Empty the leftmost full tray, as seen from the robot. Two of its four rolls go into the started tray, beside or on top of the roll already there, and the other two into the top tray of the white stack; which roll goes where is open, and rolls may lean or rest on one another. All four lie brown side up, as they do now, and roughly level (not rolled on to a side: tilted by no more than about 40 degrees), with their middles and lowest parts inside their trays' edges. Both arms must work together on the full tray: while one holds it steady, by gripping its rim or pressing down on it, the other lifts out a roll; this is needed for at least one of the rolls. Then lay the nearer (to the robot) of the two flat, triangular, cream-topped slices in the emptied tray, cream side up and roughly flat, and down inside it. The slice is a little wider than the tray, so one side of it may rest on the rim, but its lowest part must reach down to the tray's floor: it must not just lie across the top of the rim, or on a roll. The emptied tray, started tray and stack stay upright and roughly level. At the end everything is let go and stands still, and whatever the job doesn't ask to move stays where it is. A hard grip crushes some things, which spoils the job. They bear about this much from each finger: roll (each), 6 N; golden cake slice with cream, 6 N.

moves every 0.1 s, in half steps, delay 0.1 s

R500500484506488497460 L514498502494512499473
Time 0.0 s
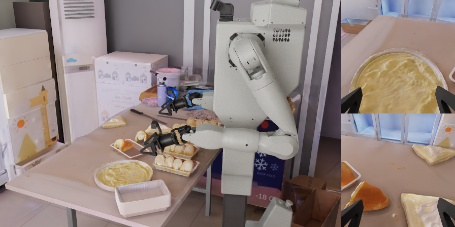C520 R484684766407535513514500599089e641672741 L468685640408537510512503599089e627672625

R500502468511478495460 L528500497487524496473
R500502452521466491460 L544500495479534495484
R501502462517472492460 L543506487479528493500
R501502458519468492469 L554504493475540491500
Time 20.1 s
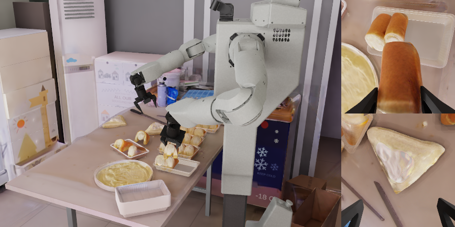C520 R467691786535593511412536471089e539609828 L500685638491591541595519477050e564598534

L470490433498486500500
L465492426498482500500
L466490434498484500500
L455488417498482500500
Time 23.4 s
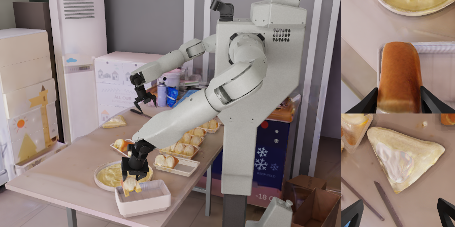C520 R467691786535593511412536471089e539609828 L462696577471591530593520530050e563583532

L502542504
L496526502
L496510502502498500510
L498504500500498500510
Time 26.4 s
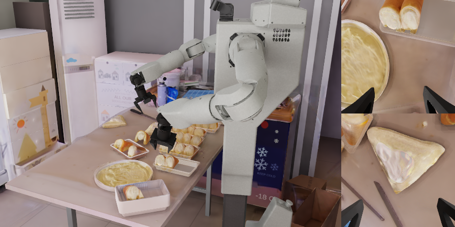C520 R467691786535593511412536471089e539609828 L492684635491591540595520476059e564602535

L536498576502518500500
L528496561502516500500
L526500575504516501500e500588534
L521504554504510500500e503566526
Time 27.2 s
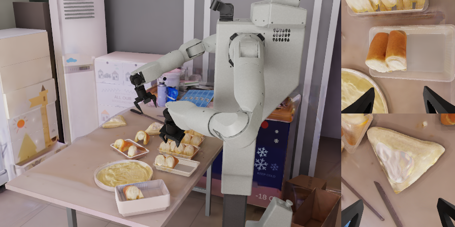C520 R467691786535593511412536471089e539609828 L504690659499591542589520458059e564628545

L497542527
L496530515
L496520513
L497508508
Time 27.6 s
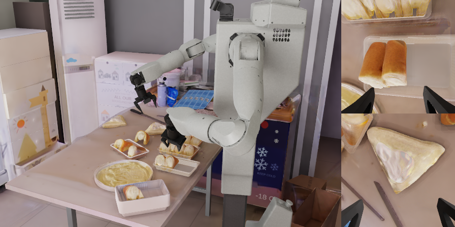C520 R467691786535593511412536471089e539609828 L504697662500591542589519458059e565635550

L499502504
hold
hold
L502518516
L504536532498504500500
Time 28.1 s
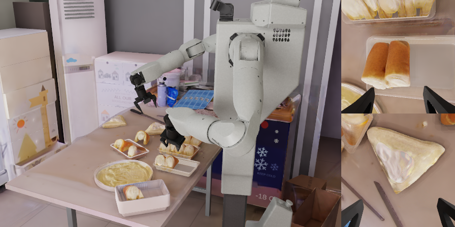C520 R467691786535593511412536471089e539609828 L503698663499591542589520458059e564638552

L505552544
L504556546502504498500
L499548528
L498538512
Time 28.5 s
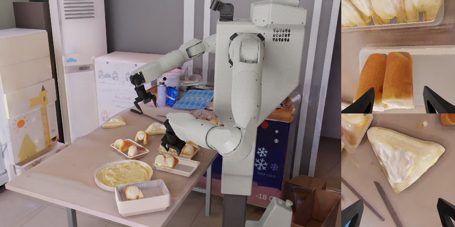C520 R467691786535593511412536471089e539609828 L504709670501591542588519456059e564645557

L499532504
L500532498
L500528498
L506522503
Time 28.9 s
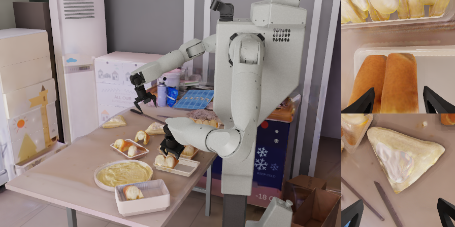C520 R467691786535593511412536471089e539609828 L502713670500591542587520456059e564648560

L503512506500502498483
L499506504500500498483
L500506502498500498490
L500504500
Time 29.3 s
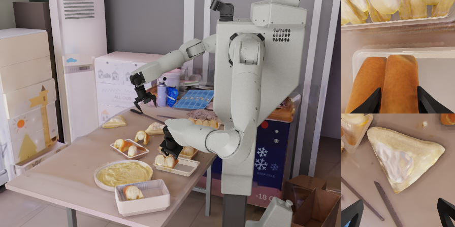C520 R467691786535593511412536471089e539609828 L502714671500591542587520455043e564649561

L502504500
L502504500
L502504498
L502504498
L502504498
L502504498
hold
L500476500
L500450500
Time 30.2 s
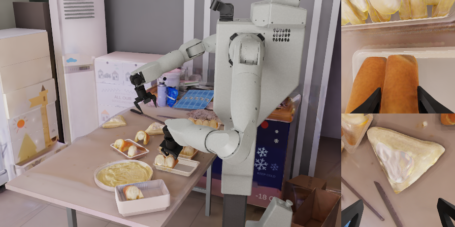C520 R467691786535593511412536471089e539609828 L502714671501591542587520455043e563648560

L500414502
L492390503
L475392509502504504500
L466406518502506504500
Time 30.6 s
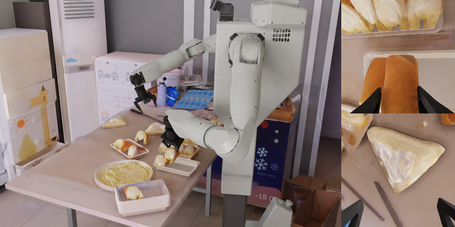C520 R467691786535593511412536471089e539609828 L503698672502591541587518454043e559646560

L446432535502508502500
L454458536502508502500
L437462548505510505500
L460474533502510502500
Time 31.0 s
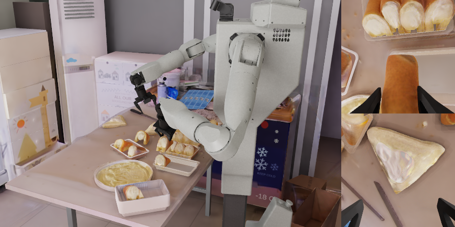C520 R467691786535593511412536471089e539609828 L494689677504591540584519449043e550648565

L439482542502512502500
L443486543502510502500
L407484564504514503500
L391484580504522501500
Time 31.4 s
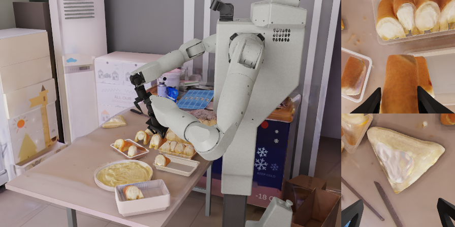C520 R467691786535593511412536471089e539609828 L483689684508592539580518443043e539651575

L366484593504524503500e386514621
L376478592504522503500e391500612
L390476584502520504500e402488601
L410478568502518502500e419482581
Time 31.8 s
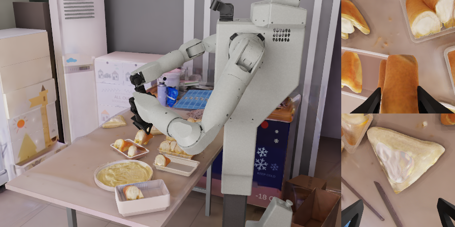C520 R467691786535593511412536471089e539609828 L462689698513592538571518432043e523653592

L426480556504514501500
L439492546504512501500
L443506541502510502500
L462514531500508500500e464482535
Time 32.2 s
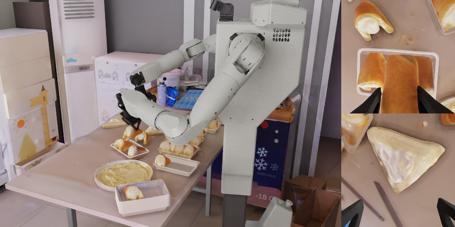C520 R467691786535593511412536471089e539609828 L449690706516591537565519426043e513650604

L481514523e476484517
L490504513
L488500503
L494498503
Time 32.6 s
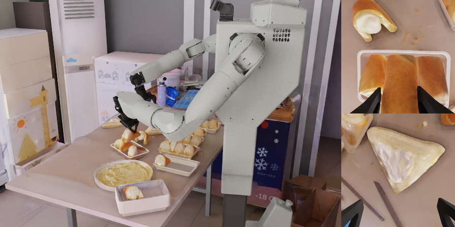C520 R467691786535593511412536471089e539609828 L448694709518592536563517424043e509649608

L496494502
L498492502
L498492502
L498494502
L498496502
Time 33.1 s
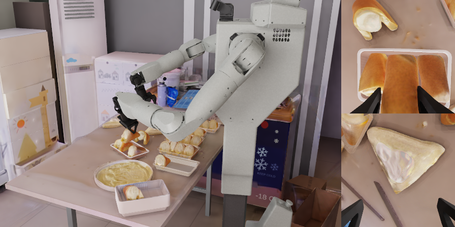C520 R467691786535593511412536471089e539609828 L448694709517592536563518424043e509649608

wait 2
L500522502502502500500
L500550502502504502500
L504572500
L508578499
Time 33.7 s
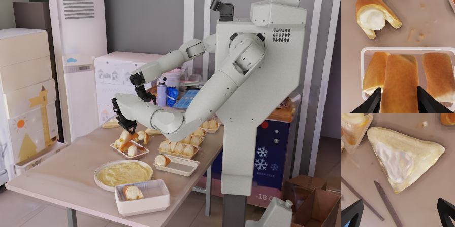C520 R467691786535593511412536471089e539609828 L445699709516591539562522424043e510650609

L512568502
L508554503
L506538501
L502526502
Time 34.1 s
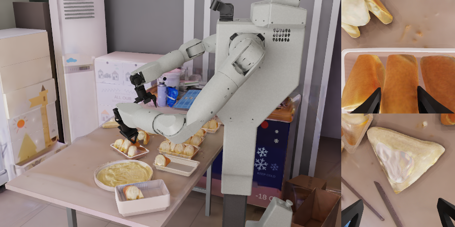C520 R467691786535593511412536471089e539609828 L448710710517591538561520423043e512652611

L502516500500500498507
L504510501500500498507
L504506501500500500505
L504504501
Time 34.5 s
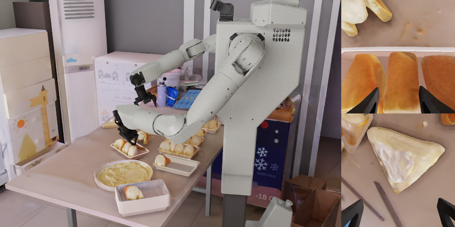C520 R467691786535593511412536471089e539609828 L447711710517591538561520424048e512653611

L504504500
L504506500
L504506500
L504504498
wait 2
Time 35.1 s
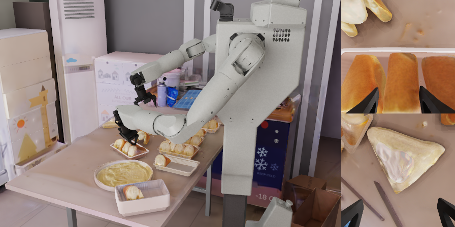C520 R467691786535593511412536471089e539609828 L447712710517591538561520424049e512653611

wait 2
R502504500 L500476500
R502506502 L500452500
R511526505 L500418500
R517544506 L493394495
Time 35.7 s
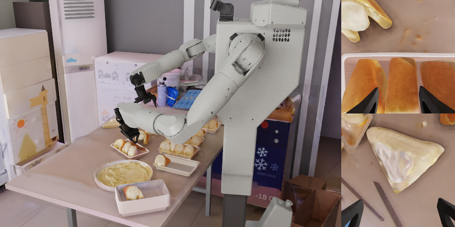C520 R466692785534594510411535471089e540609828 L449705711518591537561519423049e512652609

R523550507 L503396479500496502516
R525550509 L518412468500492502516
R517536506 L549452438498486500509
R511526505 L570482415498480498500
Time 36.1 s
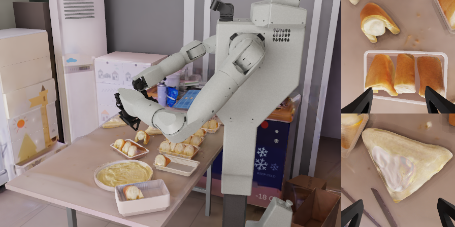C520 R470701786535593510411536471089e541611828 L451685706513591540565523427063e514648600

R506514503 L592508398498476496500
R502506502 L597514391498474496500e589486370
L594510394498476498500e591476374
L565504423498484498500e566478411
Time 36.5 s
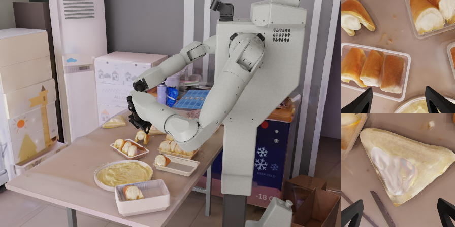C520 R470702786535593510411536471089e541612828 L468687689509591541575520437063e526647581

L565500421498482500500e570474413
L545504444500486500500
L563506442500488496500
L540508451498488496500
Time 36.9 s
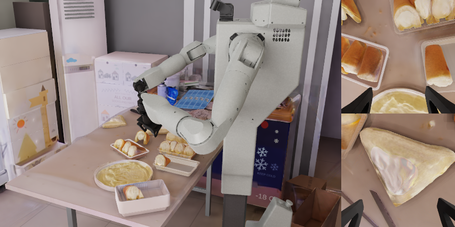C520 R471702787535593510412536471089e541612828 L477686677504591542581521446063e538642566

L560506444498488496500
L538502453498488500500
L547508454500490500500
L550522451498486498500
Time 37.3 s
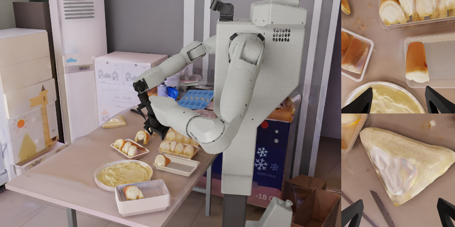C520 R471702787535593510412536471089e541612828 L485686669500591542585522453063e546637557

L549540470498490496500
L533550486498494496500
L511550509
L504544520
